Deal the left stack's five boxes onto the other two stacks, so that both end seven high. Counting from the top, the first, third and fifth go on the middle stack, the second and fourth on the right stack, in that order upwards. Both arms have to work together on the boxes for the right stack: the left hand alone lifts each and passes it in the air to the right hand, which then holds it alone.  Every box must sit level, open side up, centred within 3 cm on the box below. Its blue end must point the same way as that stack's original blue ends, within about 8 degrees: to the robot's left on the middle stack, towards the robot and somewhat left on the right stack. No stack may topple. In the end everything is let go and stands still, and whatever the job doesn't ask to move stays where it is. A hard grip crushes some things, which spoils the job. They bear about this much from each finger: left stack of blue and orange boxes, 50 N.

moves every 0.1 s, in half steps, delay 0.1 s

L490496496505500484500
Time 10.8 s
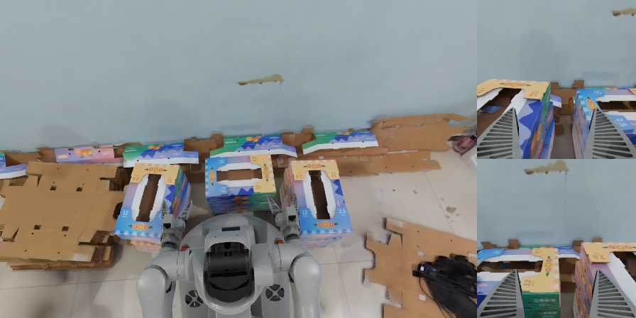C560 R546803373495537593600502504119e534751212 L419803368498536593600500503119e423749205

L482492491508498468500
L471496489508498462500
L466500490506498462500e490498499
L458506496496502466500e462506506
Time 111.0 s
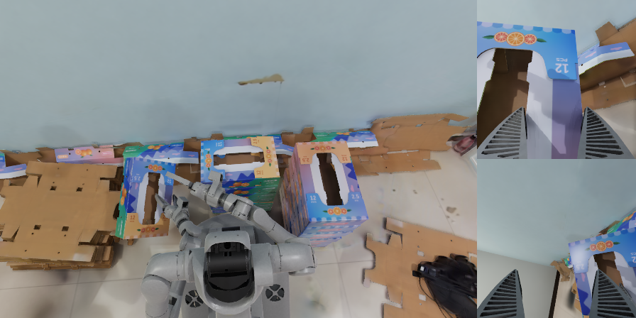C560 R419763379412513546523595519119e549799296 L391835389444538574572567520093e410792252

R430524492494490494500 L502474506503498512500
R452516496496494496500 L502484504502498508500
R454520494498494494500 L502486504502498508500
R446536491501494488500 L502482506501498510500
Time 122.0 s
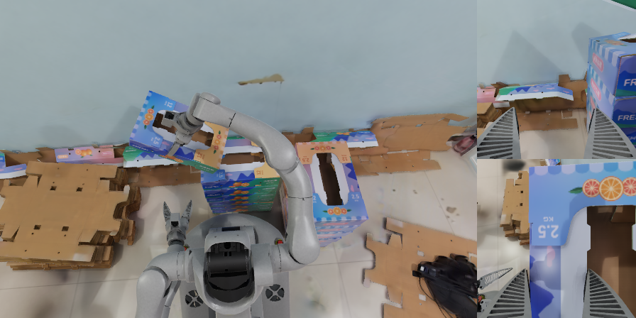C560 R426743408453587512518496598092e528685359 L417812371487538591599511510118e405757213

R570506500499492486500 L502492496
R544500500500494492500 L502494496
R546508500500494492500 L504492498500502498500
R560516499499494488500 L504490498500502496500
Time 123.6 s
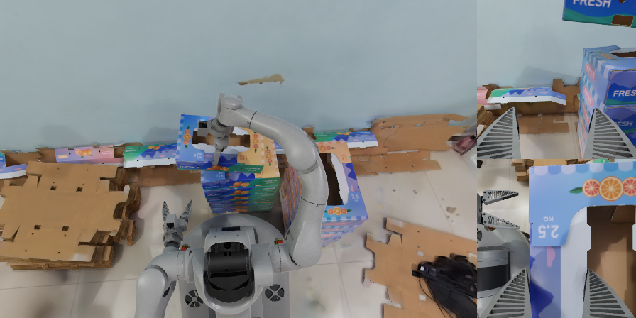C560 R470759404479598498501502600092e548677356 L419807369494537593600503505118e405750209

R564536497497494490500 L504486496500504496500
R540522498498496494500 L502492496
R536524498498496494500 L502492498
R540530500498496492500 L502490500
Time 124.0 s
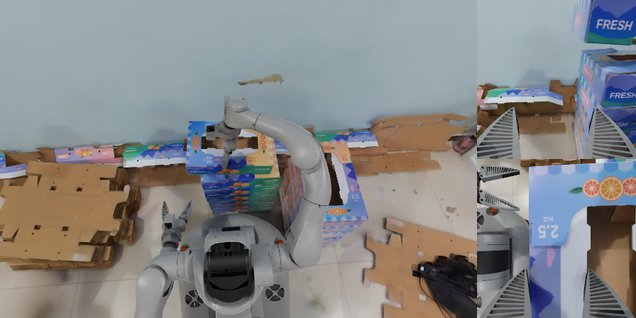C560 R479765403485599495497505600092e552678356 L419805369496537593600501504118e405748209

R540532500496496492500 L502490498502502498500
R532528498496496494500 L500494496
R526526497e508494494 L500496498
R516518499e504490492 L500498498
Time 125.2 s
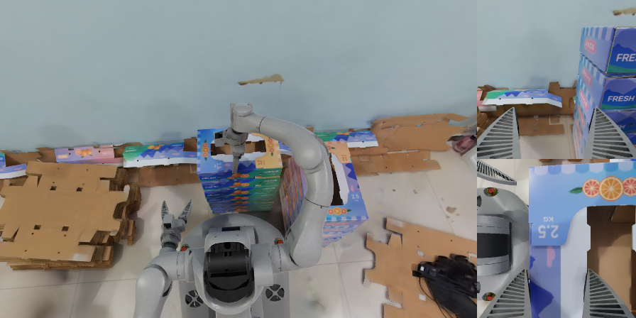C560 R490776401491599491495508600092e555678355 L419803368497536593600500503118e403746208

R498504506
R498500504
R498498504
R500498504
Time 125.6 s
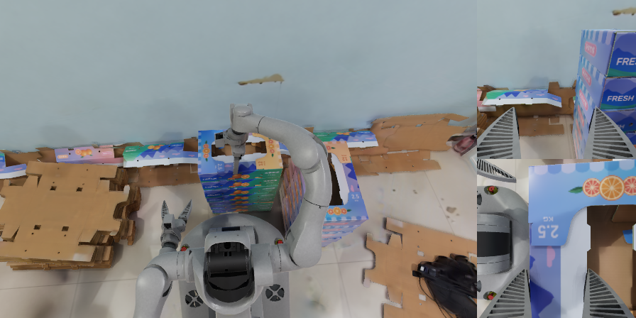C560 R489776402491599491495508600092e554677355 L419803368497536593600500503118e403746208

R500500504
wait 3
R500500502502500500529
R500500502502500500529
R500498498500500500519
hold
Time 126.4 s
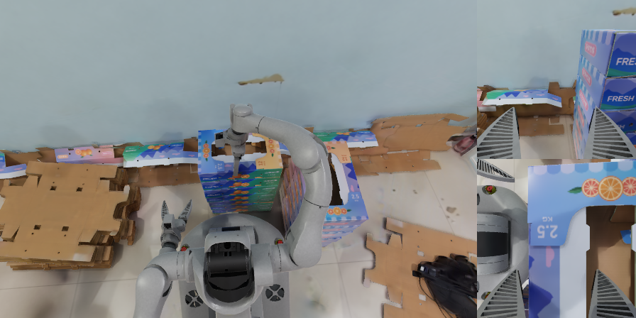C560 R489776402491599492495507600118e555677355 L419803368497536593600500503118e403746208

hold
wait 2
R500492500502502502500
R500484502504504502500
R500468504506508504500
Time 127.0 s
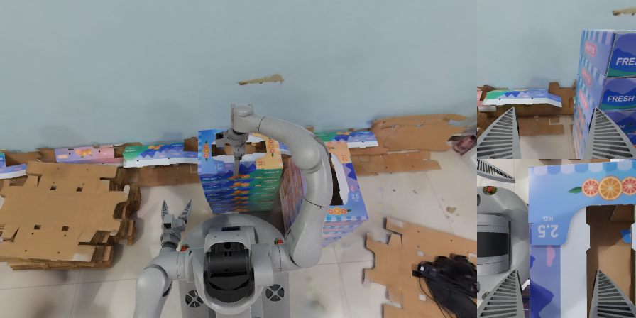C560 R490775402491599493496507600119e556676354 L419803368497536593600500503118e403746208

R500458506508510506500
R504446508512514509500
R504440508513516511500
R504442508514514509500
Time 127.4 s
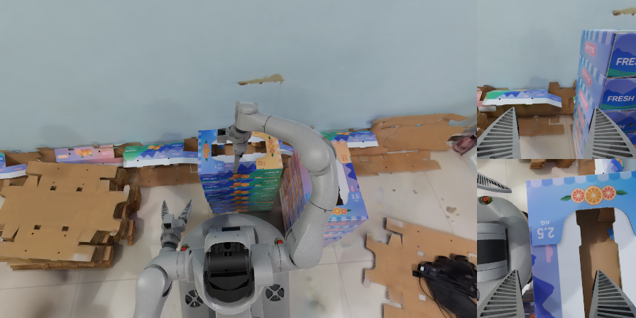C560 R490767403486599499504501600119e560673351 L419803368497536593600500503118e403746208

R504448506512512509500
R502470504506506504500
R502488502
hold
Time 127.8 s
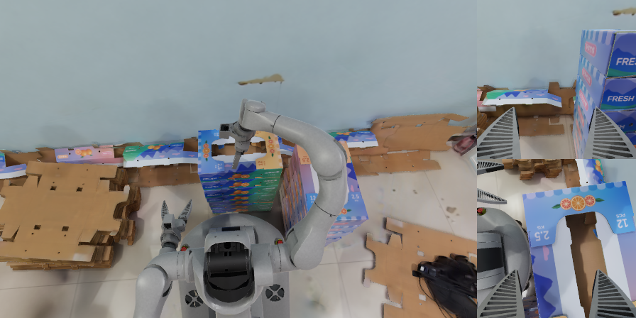C560 R490759404481598506510496599119e564669347 L419803368497536593600500503118e403746208

hold
hold
hold
hold
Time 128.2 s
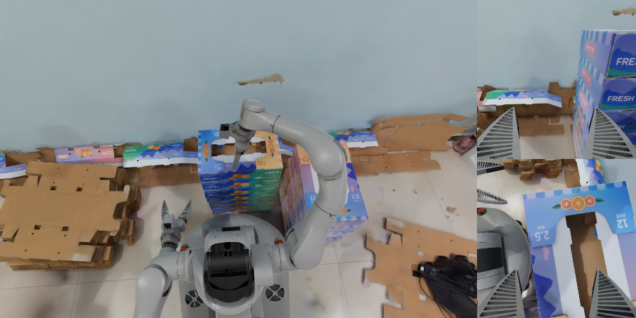C560 R491759404482598506510496599119e564669347 L419803368497536593600500503118e403746208

hold
hold
hold
hold
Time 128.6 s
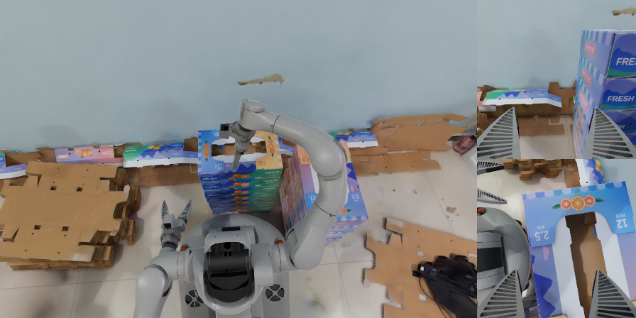C560 R491759404482598506510496599119e564669347 L419803368497536593600500503118e403746208

hold
hold
hold
hold
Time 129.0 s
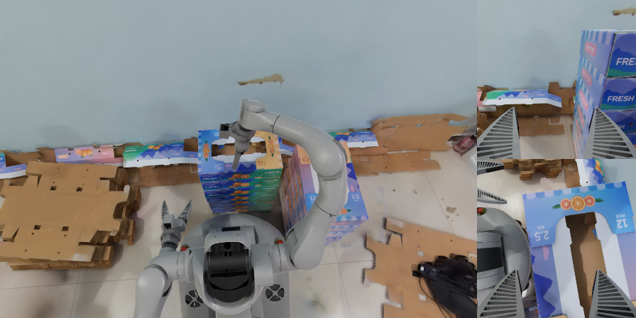C560 R491759404482598506510496599119e564669347 L419803368497536593600500503118e403746208

done
